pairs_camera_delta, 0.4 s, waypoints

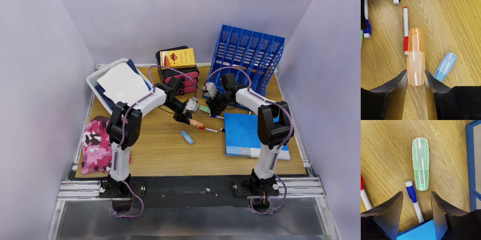R 177 -56 1065, -50 18 85, 49 -75 45, 42. L 48 2 987, 76 53 38, -34 82 -45, 25. Camera 953, 0 -48 -87

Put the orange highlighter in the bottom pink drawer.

R: position x=-4 y=-12 z=-1 rotation rx=+2.1 ry=-0.2 rz=+0.6 grip=+1 | L: position x=+0 y=+1 z=-4 rotation rx=-0.2 ry=+0.4 rz=-0.1 grip=-25
